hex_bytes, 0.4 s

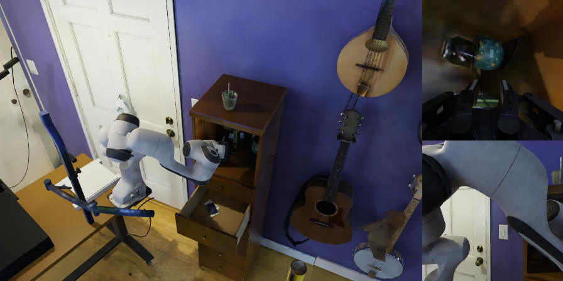R 110 1113 1258, 70 47 54, -13 83 -55, 31. Camera 858, 0 64 77, 100 1 0

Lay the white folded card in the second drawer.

65B7429198977207FBA1C
